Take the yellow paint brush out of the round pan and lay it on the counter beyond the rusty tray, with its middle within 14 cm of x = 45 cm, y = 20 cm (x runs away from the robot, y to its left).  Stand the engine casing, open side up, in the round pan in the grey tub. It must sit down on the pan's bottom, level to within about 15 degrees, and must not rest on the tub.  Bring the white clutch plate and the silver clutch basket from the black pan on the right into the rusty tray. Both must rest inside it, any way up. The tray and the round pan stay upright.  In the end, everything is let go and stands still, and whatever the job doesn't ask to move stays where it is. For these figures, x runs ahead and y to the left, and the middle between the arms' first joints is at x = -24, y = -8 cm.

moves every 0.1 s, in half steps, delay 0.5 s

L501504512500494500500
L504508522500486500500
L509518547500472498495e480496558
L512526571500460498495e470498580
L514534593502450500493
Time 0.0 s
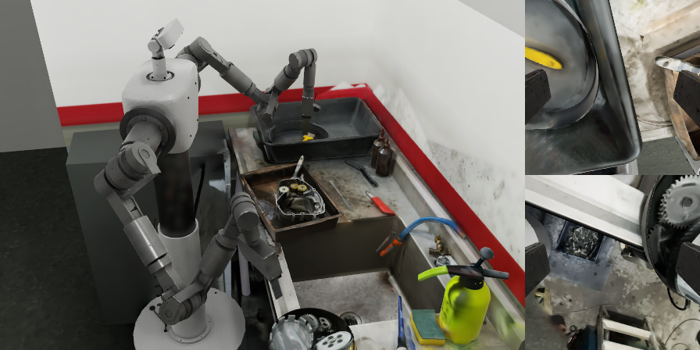C534 R506796533524597496551484416094e450780508 L547777745498600500490500400094e509756777

L517538603500442498494
L517540605500440498492
L518540607502440500493e460506557
L518540607502440498492e461502552
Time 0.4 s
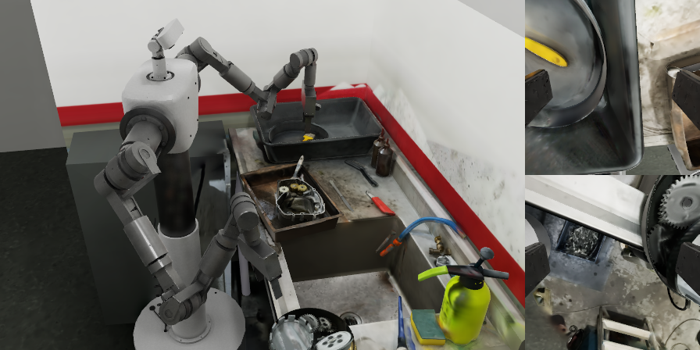C534 R506796533524597496551484416094e450780508 L548780755498600500510500400091e506757784

L516538607502440498493
L514534593500446500493
L513528581500454498495
L508520555502470498500
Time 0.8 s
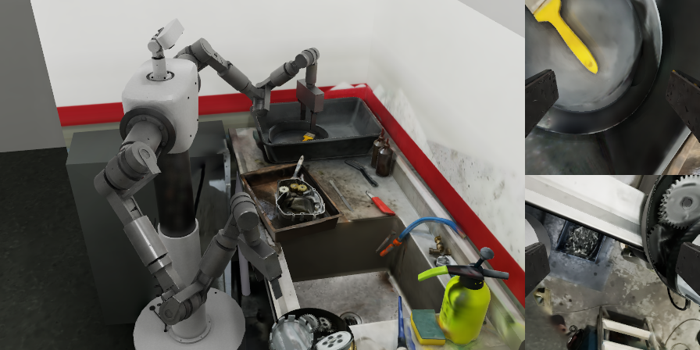C534 R506796533524597496551484416094e450780508 L552789776498600499552500415081e498758795

L504512534502482500500
L504504518500492500500
L501502506
hold
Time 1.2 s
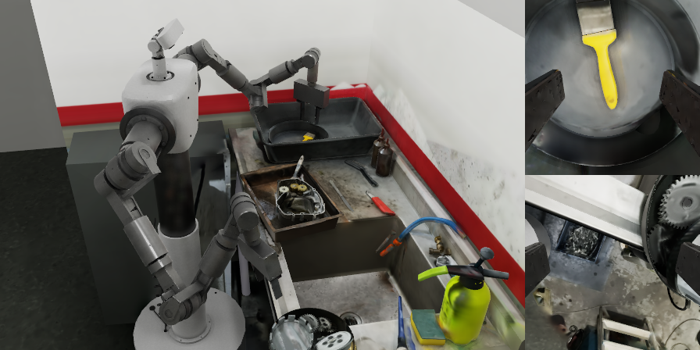C534 R506796533524597496551484416094e450780508 L556796797500600499582500443071e493759802

hold
hold
L500510502
L500522502
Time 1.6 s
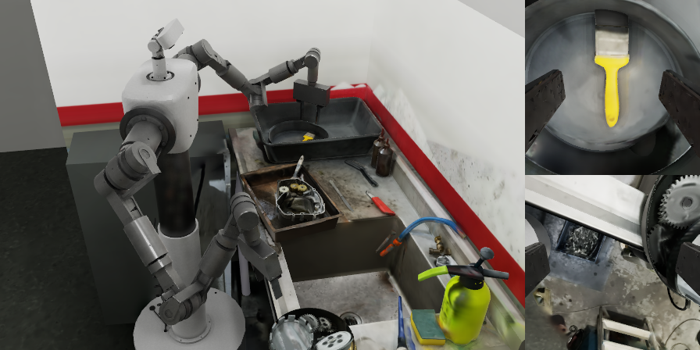C534 R506796533524597496551484416094e450780508 L556798801499600499587501450071e492759804

L500548504502504498500
L501568506502506498500
L499566506
L500560504
L500556502
L500554500
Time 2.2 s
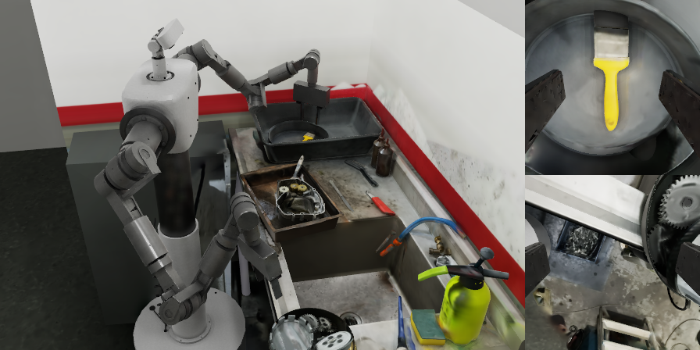C534 R506796533524597496551484416094e450780508 L557803802501600500586499449071e490761804

L498544500
L498532500
L500516500500500500460
L500504500500500500460
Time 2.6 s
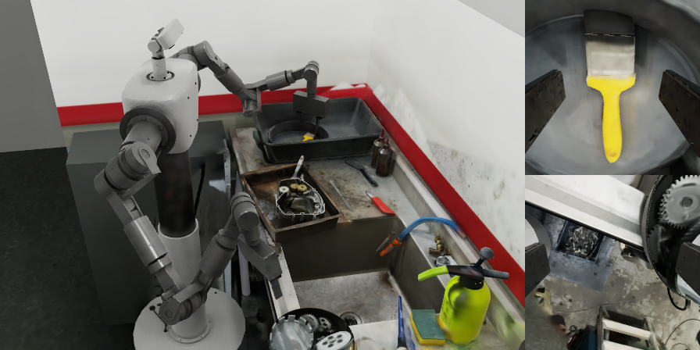C534 R506796533524597496551484416094e450780508 L557816803501600500585499448071e485765803

L500500500500502500460
L500500500500502500460
L500500502500500500460
L500500500500500500460
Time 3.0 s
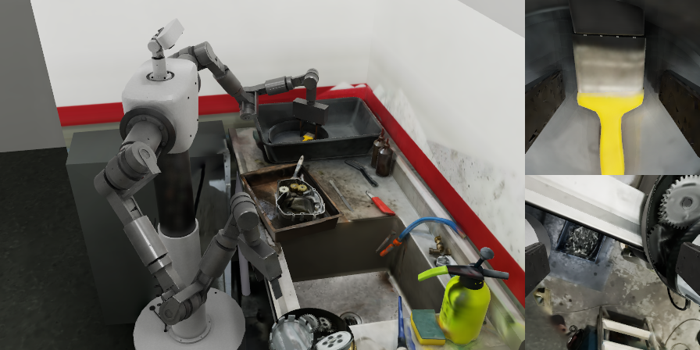C534 R506796533524597496551484416094e450780508 L557823802500600500586500448052e483768803

hold
hold
hold
hold
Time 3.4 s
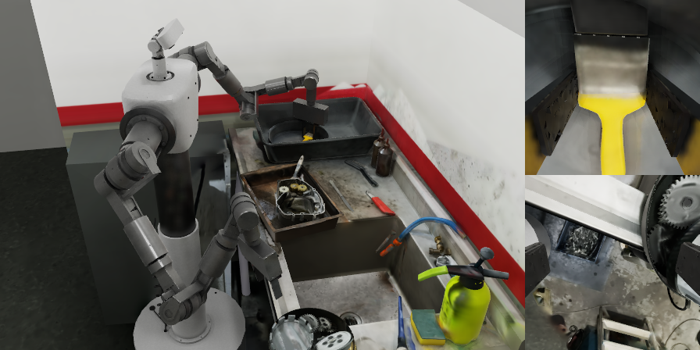C534 R506796533524597496551484416094e450780508 L557823802500600500585500448049e484768802

L500488500
L500474500
L500444500
L500418500
L500394500
L500380500
L505384491
L510394481
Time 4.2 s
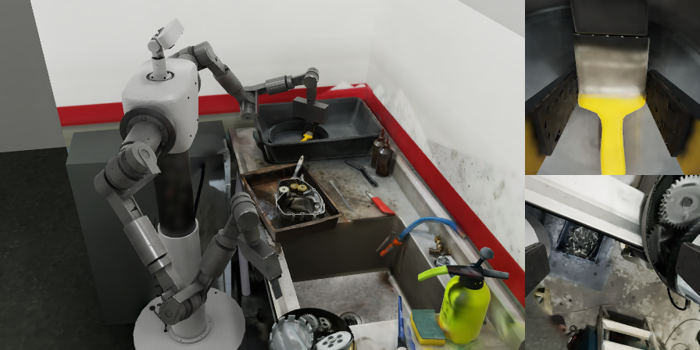C534 R506796533524597496551484416094e450780508 L556818802500600500585500447049e486765803

L515422468500514500490
L518448460500530500490
L522466445500546500490
L527476437500556500490
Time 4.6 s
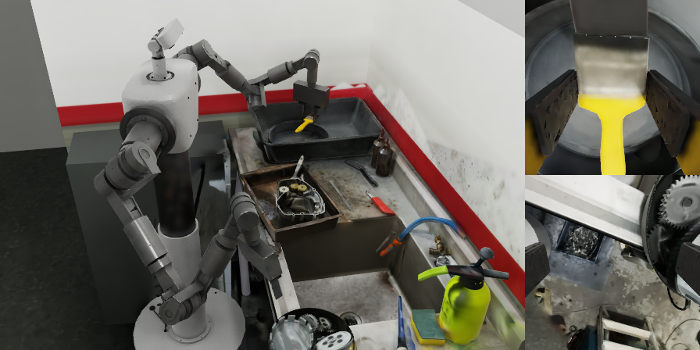C534 R506796533524597496551484416094e450780508 L556794802500600500585500447049e493757804

L530490426500558500490
L533498418500558500490
L535500416500558500490
L535498416498558500490
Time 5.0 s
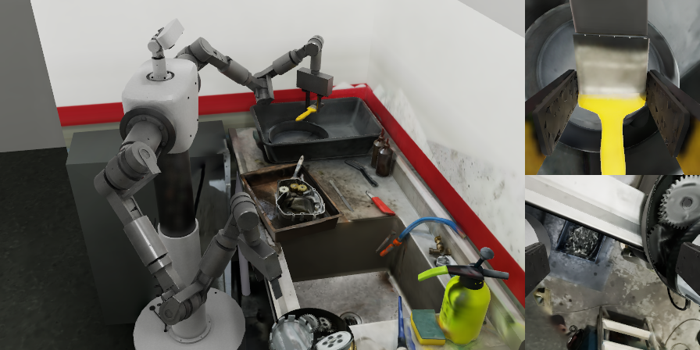C534 R506796533524597496551484416094e450780508 L560781793500600500572501430049e501749802

L535500416498560500490
L535500416500560500490
L535500416500558500490
L535498416500558500490
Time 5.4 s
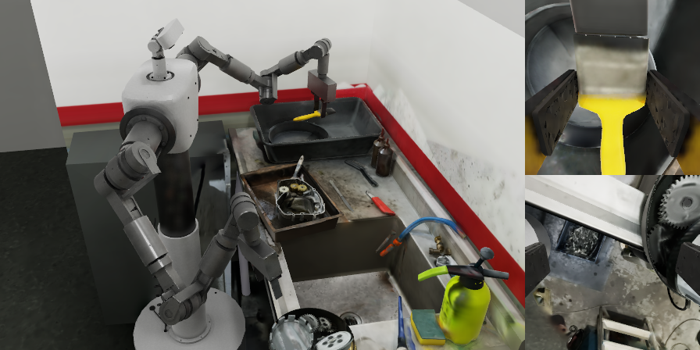C534 R506796533524597496551484416094e450780508 L567780776500600501534501406049e508744796

L535500414500558500490
L535498416500558498490
L535498414500560498490
L535498416500558500490
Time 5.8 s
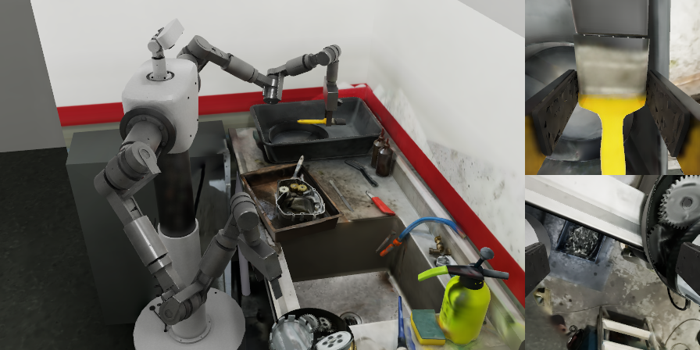C534 R506796533524597496551484416094e450780508 L574780758499600500488500401049e515738787

L533500416500558500490
L533502416500558500490
L528512429500558500490
L525520437500556500490
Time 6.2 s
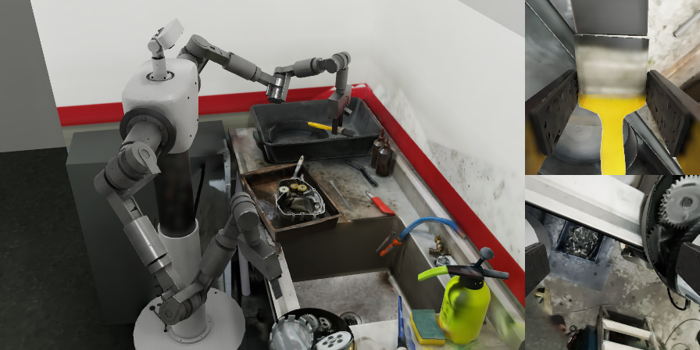C534 R506796533524597496551484416094e450780508 L582780740500600500445500417049e522732776

L520540447500536500490e504504443
L517554456500518500490e498520448
L509584471500510500490
L504608485
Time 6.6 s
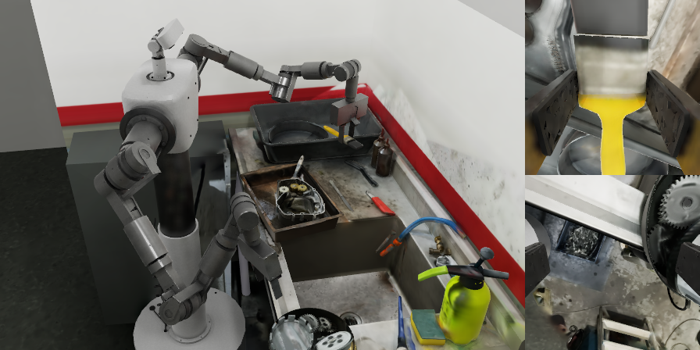C534 R506796533524597496551484416094e450780508 L589782723500600500414500450049e526725762

L500616496
L500612500
L498590498
L498566498
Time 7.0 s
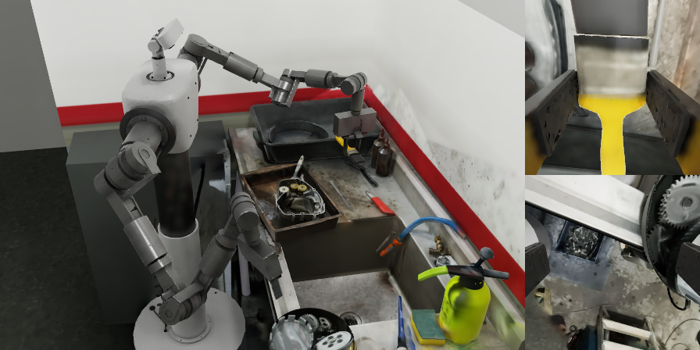C534 R506796533524597496551484416094e450780508 L593794713500600500405500468049e527727752

L500544500
L500530500
L500516498500500500520
L500502500500500500521
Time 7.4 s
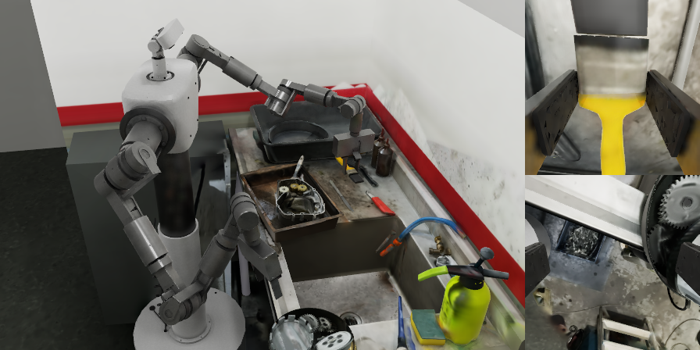C534 R506796533524597496551484416094e450780508 L593817714499600500406499467049e524735749

L500500500500500500514
hold
hold
hold
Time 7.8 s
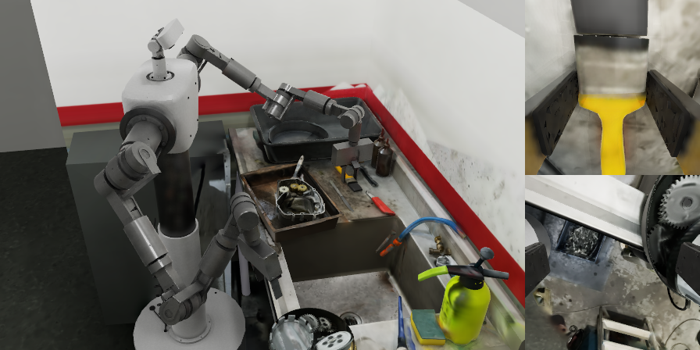C534 R506796533524597496551484416094e450780508 L593824714499600500406499467054e523738747

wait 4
L500486500
L500472500
L500442498
L498416500
L490414485
L481420470
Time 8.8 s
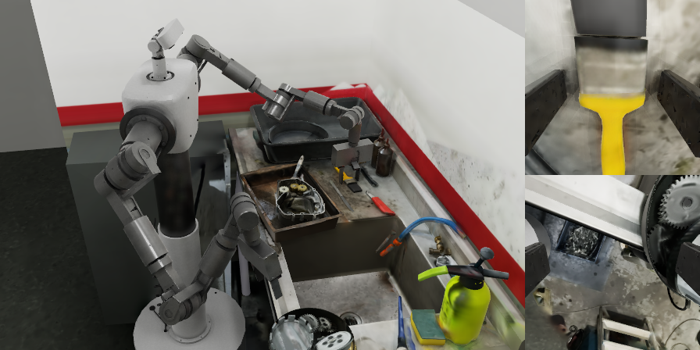C534 R506796533524597496551484416094e450780508 L593823713499600500405499468069e523737747

L464440448506500501491
L450456427510502503491
L438466408508504503489
L433470401508502503491
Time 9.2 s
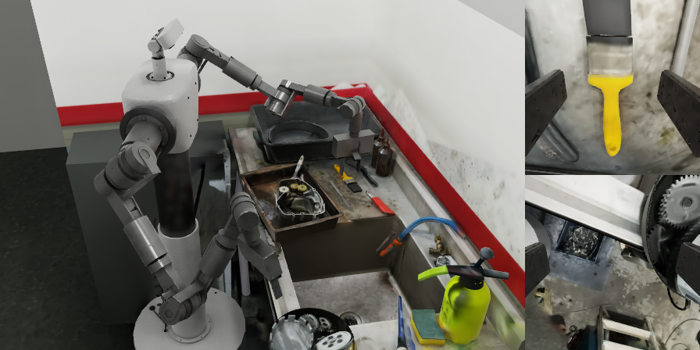C534 R506796533524597496551484416094e450780508 L592808712500600501405500468069e525734748

L430472397510502503490e486500411
L428472397510502503491e484494405
L428470395508502503489
L430470395508502503491
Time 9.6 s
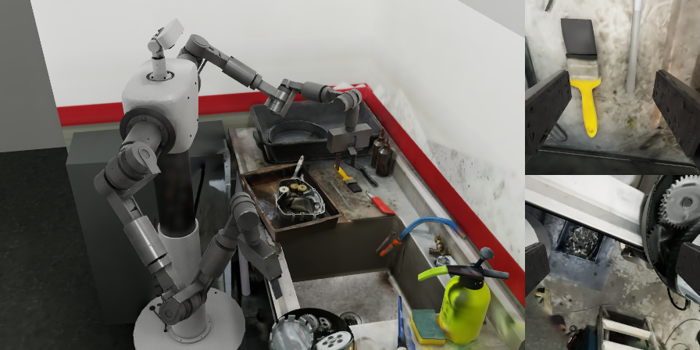C534 R506796533524597496551484416094e450780508 L582797698498600506405500468056e525732740

L437474406508502503491
L445476419508502503493
L462484444506502501495
L478490466
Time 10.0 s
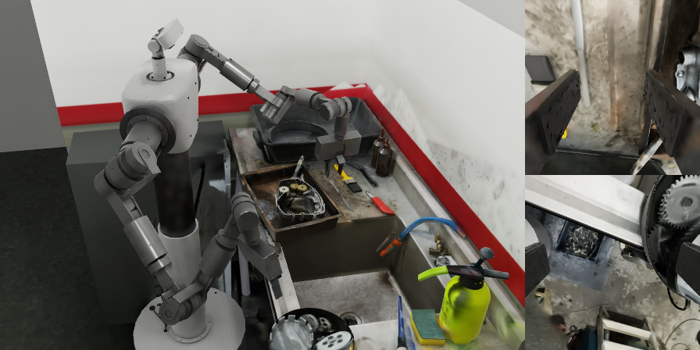C534 R506796533524597496551484416094e450780508 L566791676495599513405500469042e521730722

L490496485
hold
hold
hold
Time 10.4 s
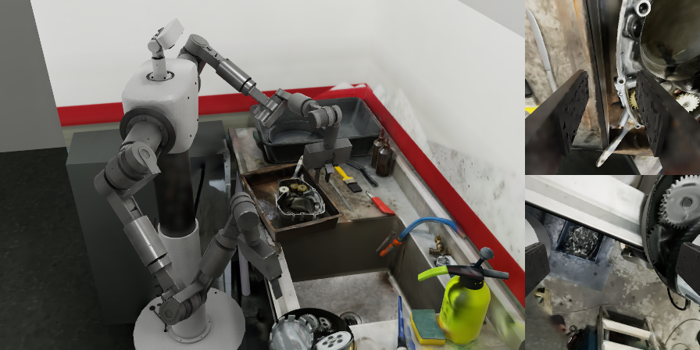C534 R506796533524597496551484416094e450780508 L555786658494598519404500470033e517725707

L500508504
L503518506
L503540510
L504556516
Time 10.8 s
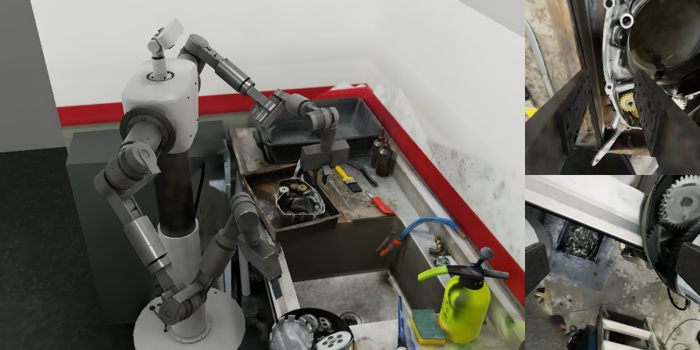C534 R506796533524597496551484416094e450780508 L553786657494598520405500470032e516724704

L502558518500500502500
L502554514
L499550512
L497550510
L497538508
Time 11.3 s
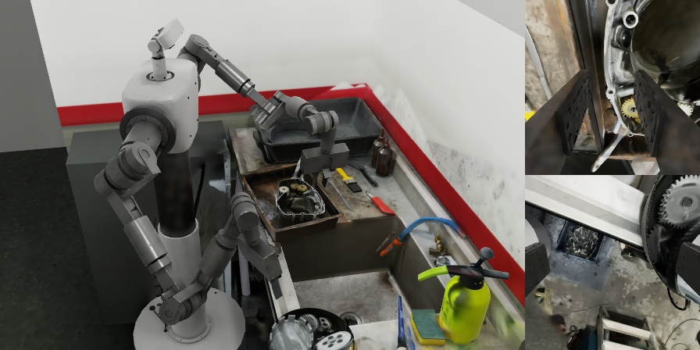C534 R506796533524597496551484416094e450780508 L554793659494598520405500470032e516728706

L497526506
L498514502500500500469
L500504502500500500469
L500500500500502500489
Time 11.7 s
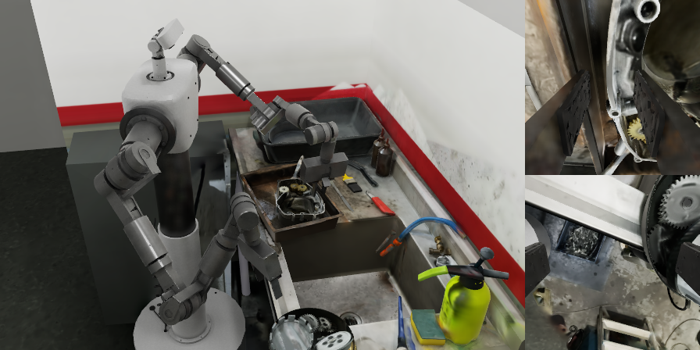C534 R506796533524597496551484416094e450780508 L554805662493598520405499470032e515734708

hold
hold
hold
hold
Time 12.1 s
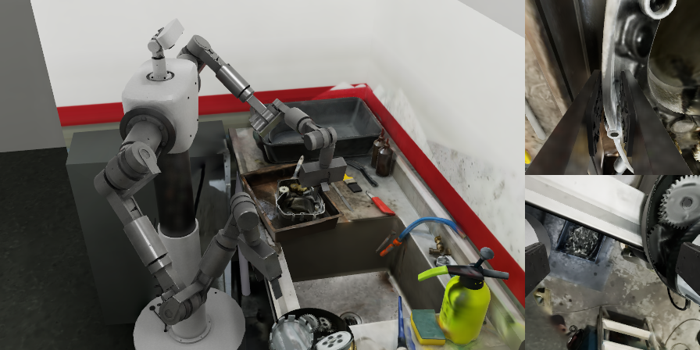C534 R506796533524597496551484416094e450780508 L554808662493598520405499470005e514737709

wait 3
L500486500
L500472500
L500440500
L502412500
L503400506
L504398514
L512420539
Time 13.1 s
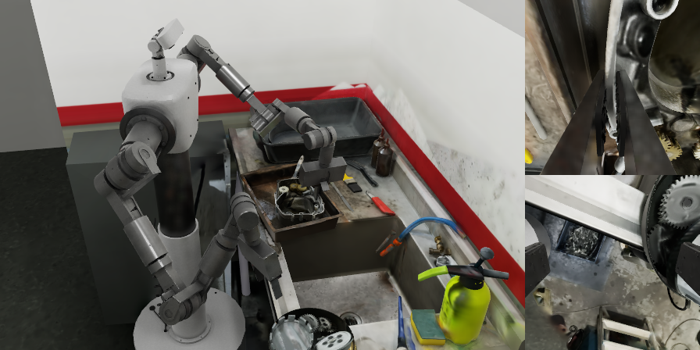C534 R506796533524597496551484416094e450780508 L554806662493598520404499471005e515735709

L518440558502502500496
L526460590502506500496
L532472611500508500496
L534480623500506502496
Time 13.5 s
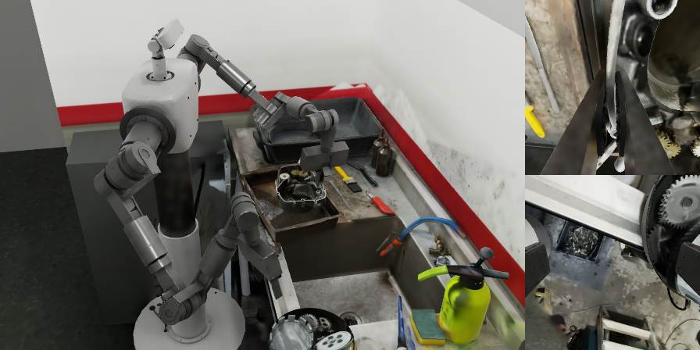C534 R506796533524597496551484416094e450780508 L554786664493598520405500470005e518729712

L534480625500504500496
L528480626500506500496
L522482624500506500496
L516486629500506500496
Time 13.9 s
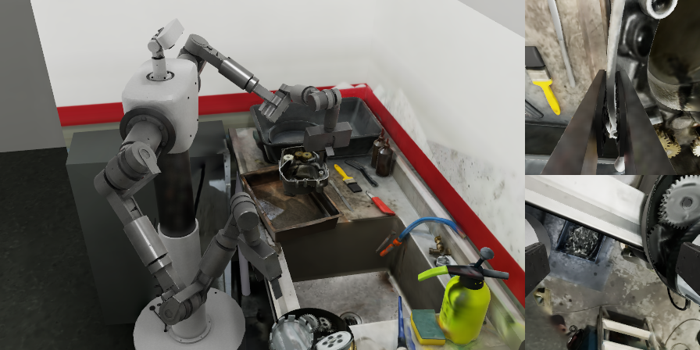C534 R506796533524597496551484416094e450780508 L560776682495598521403500474005e523726724

L512488631502506500496
L504490632502506502496e489514598
L498492631500506500496e483514598
L490496630500506500496
